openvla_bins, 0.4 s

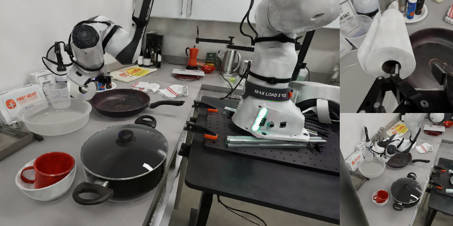R -343 -126 787, -33 26 91, 92 -14 37, 66. Camera 434, 7 -89 -46

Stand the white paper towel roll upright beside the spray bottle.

126 129 133 127 127 129 76
